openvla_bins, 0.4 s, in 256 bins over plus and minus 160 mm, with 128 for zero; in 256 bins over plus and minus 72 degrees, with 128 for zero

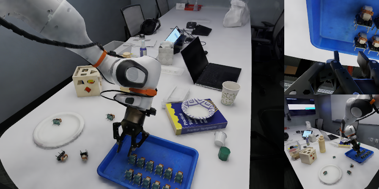R -64 205 680, -29 96 3, 93 29 -22, 37. Camera 641, -4 -83 -56

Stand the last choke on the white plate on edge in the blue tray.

60 88 168 161 88 139 150
